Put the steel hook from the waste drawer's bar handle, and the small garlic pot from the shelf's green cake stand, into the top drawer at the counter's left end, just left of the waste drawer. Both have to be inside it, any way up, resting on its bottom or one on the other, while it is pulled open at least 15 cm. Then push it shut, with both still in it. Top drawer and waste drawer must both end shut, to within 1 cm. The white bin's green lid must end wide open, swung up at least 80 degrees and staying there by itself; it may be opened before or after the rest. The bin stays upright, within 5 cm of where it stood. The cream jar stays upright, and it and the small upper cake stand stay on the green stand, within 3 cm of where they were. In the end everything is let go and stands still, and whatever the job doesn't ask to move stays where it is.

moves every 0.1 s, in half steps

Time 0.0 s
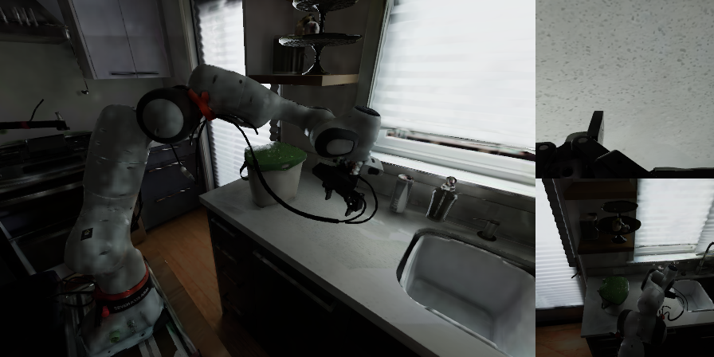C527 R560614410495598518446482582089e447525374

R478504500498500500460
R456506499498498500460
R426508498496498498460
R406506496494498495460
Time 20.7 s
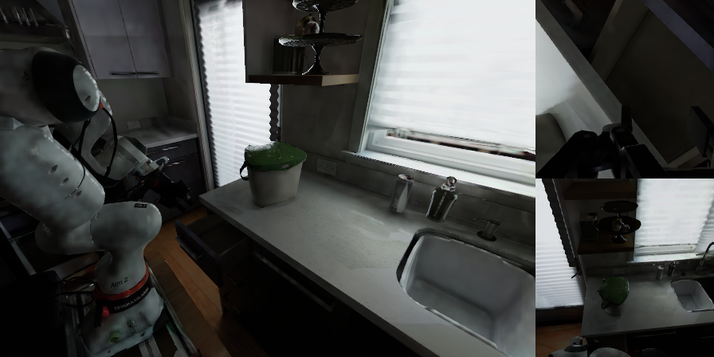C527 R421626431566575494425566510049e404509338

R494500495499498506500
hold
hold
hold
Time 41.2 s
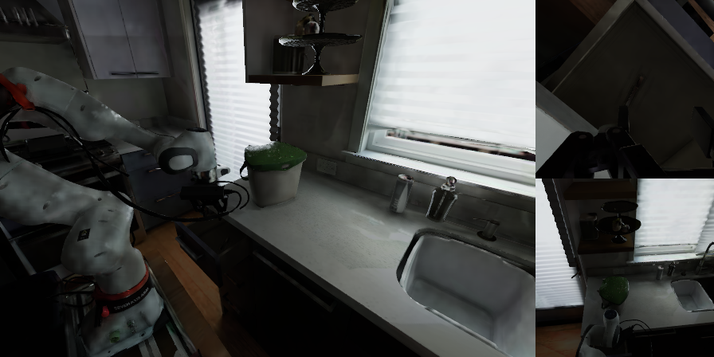C527 R446633421502600501400502502053e359518354

R493494507
R495498506
R498502504
R500504502
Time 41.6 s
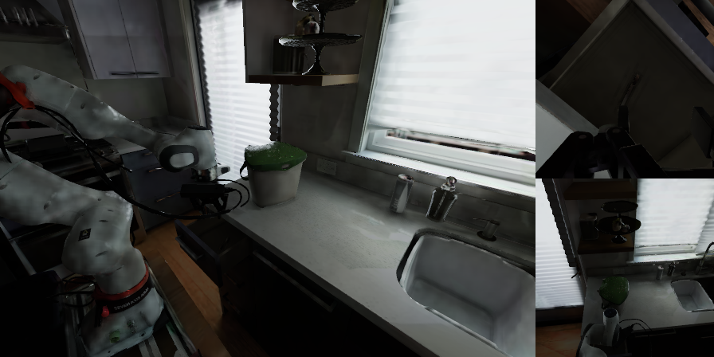C527 R446632422500600500400500502053e360517353

R500504502
hold
hold
hold
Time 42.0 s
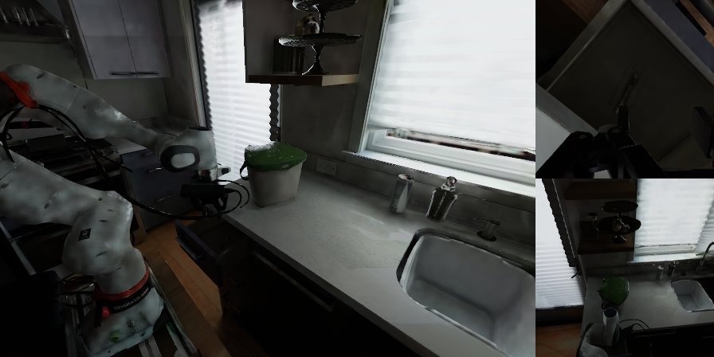C527 R445632422499600500400499503053e361517353

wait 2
R518480482504506498500
R534462463508510497500
R562436444512518497500
R582418428514522498500
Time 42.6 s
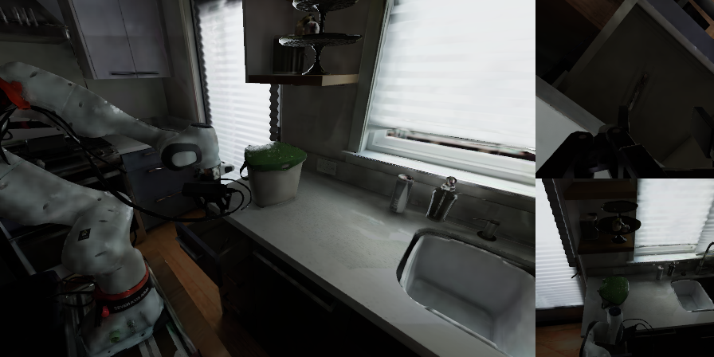C527 R451628418500600504400499510053e360517352

R589420437520514498500
R590428453524504501500
R565450473520498502500
R564462489528490505500
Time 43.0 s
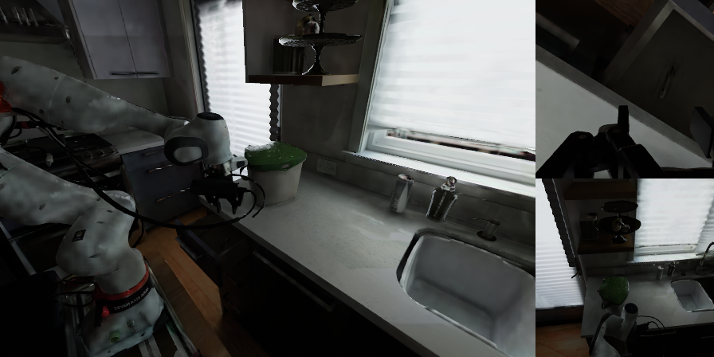C527 R464617411501599515401499516053e360518352

R568466499535482508500
R580466509543478511500
R591466518547478511500
R578476522539482510500
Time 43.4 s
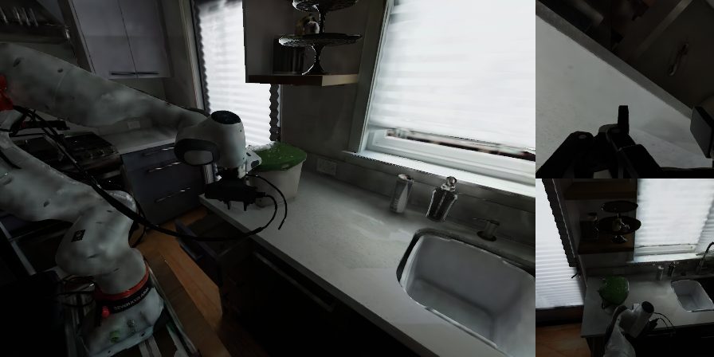C527 R475612410497595532400494508053e369513351

R579476529539482510500
R579474533539480510500
R571472534537480508500
R579468535540480506500
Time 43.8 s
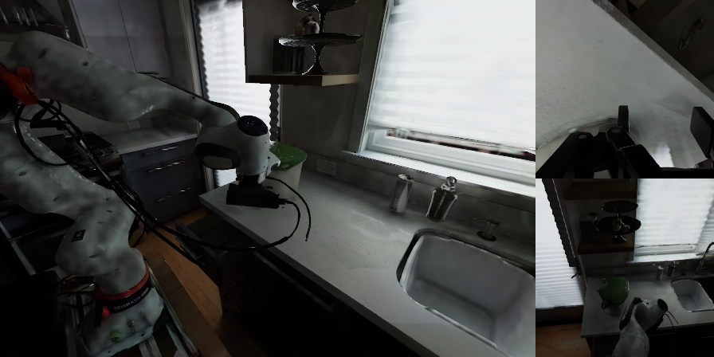C527 R486609411490588546401489500053e383509352

R584466537542480506500
R575468534540482506500
R583466535542482506500
R589466536544480507500
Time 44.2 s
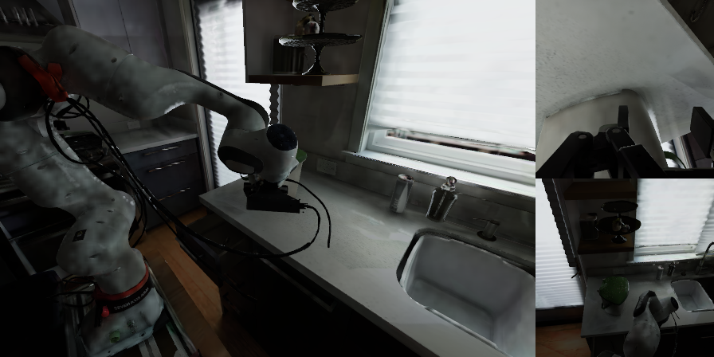C527 R496605413484579559401486491053e397507354

R581466535540482504500
R589466534542482505500
R593464534544480503500
R583464533540482502500
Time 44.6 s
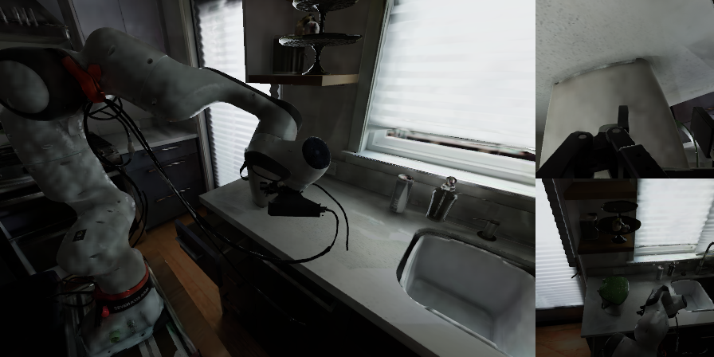C527 R507601415476567570403484482053e413508357

R591464530542482503500
R595460530544482503500
R590462528542484501500
R596462526544484501500
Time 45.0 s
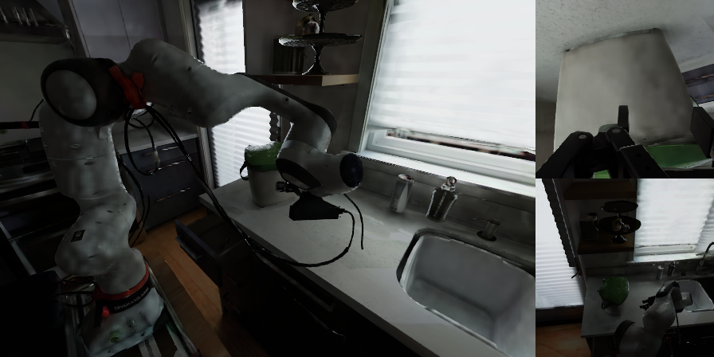C527 R518597417469554578405484473053e429513360

R600460527548482501500
R586462525542484501500
R586464527546484501500
R581464531550482501500
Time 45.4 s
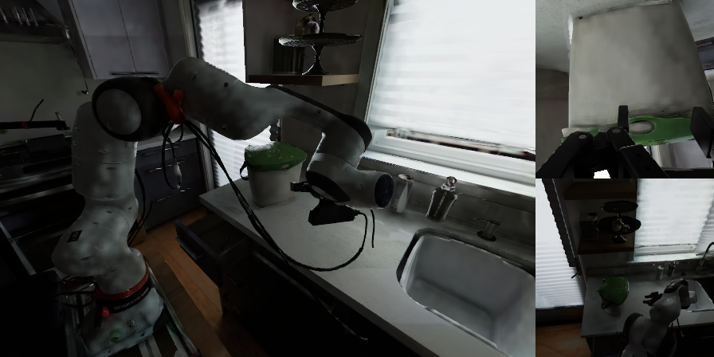C527 R528594420462538584408486465053e444521362

R563466529542486499500
R552474538544484499500
R539476546545486497500
R529472547543488497500
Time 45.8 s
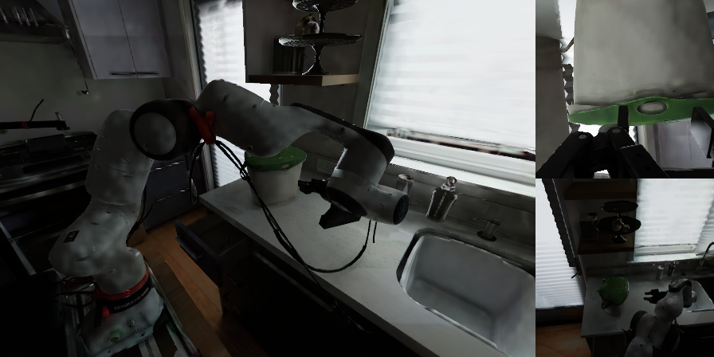C527 R533593424455523586411489457053e455530362

R517478544537490496500
R510478537533492495500
R505476531531494495500
R503474526529496495500
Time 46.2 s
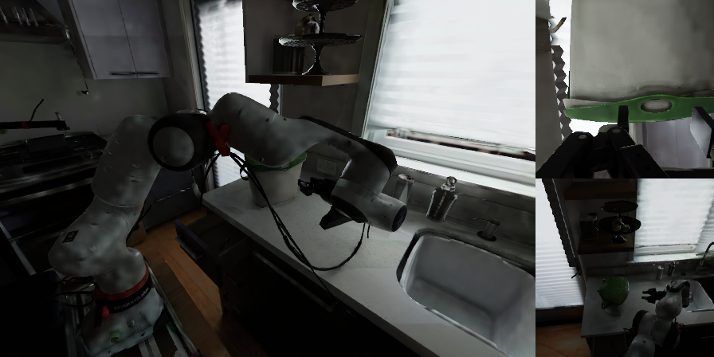C527 R533595429451515586413492452053e460535363

R504474523527498495500
R504474523525498497500
R502474522525498497500
R502474522525498495500
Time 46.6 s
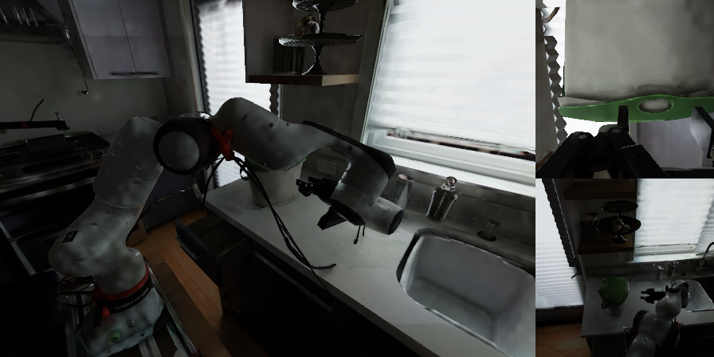C527 R532595431449510585414493449053e462536363

R506474517523500494500
R509472513521502494500
R511470507519502494500
R512470505517502494500
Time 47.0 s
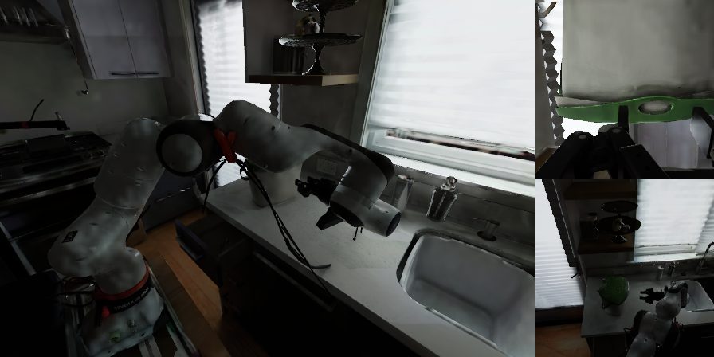C527 R531596432448508585414494449053e462537363

R511470507517502494500
R511470507517502494500
R509476507513502495500
R506486503508502497500
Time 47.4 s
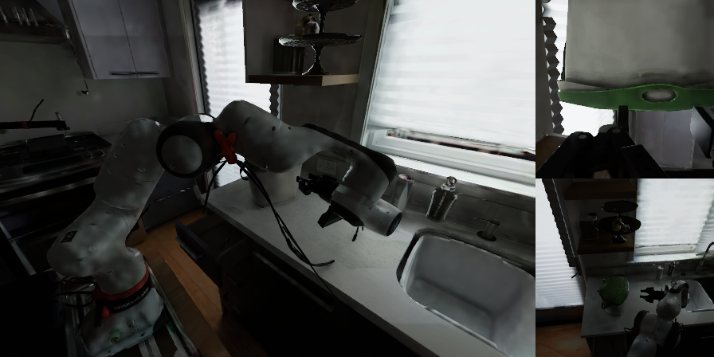C527 R533592432449504586414499449053e463537362

R504494502
hold
hold
hold
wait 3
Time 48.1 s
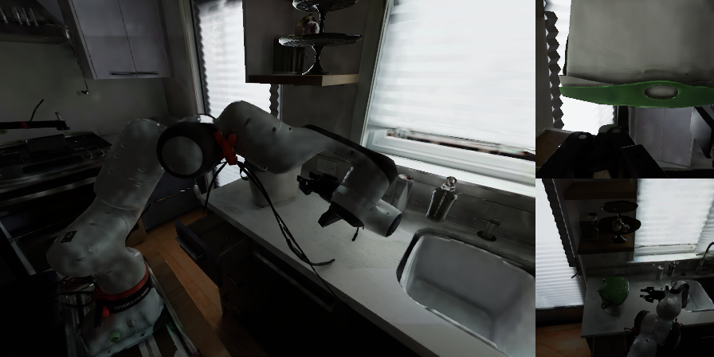C527 R533592433449503586414500449053e463538362

R478512518498506502460
R458524536498514502460
R456526537498514500460
R442530550498520500460
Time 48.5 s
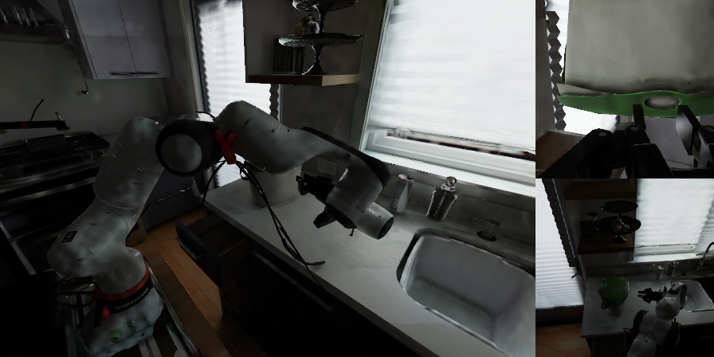C527 R530595436451501587413500451027e461536363

R434530555496526498468
R441522546494524497478
R437516545494520499487
R439512546494516499500
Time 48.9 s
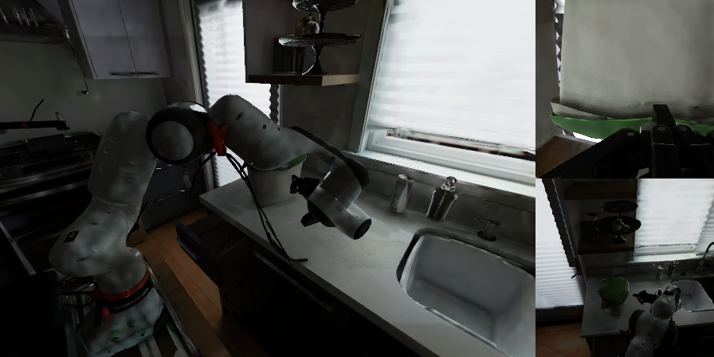C527 R524598444458500591409500458000e456531365

R447500547494512497500
R451494547492510497500
R462472532492508497500
R474454517492508497500
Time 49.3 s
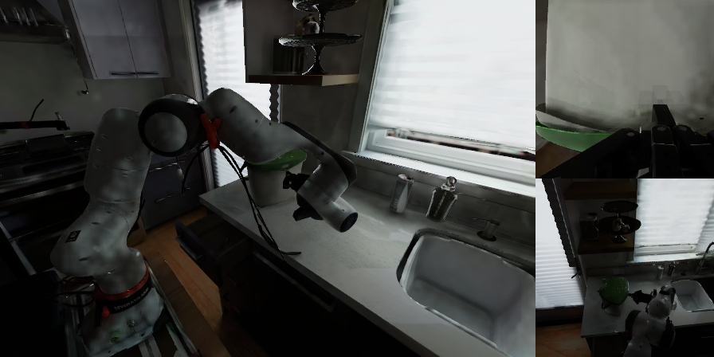C527 R519596450459500591409501459000e452527367

R481432506492508497500
R486416500492508499500
R483400506492508501500
R481390510492508503500
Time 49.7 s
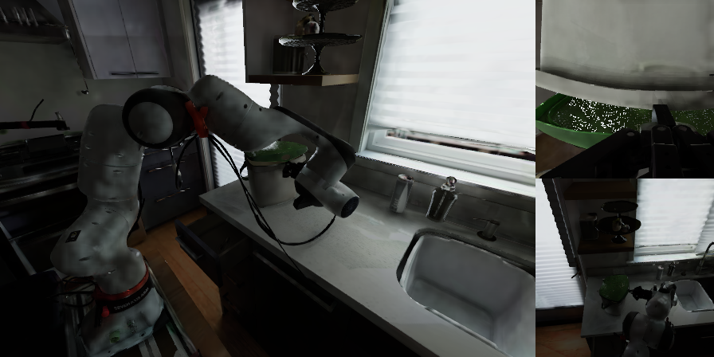C527 R519584451459501591409502459000e446523366

R474386517494508503500
R471384523494508503500
R468388533494508503500
R466394539492508503500
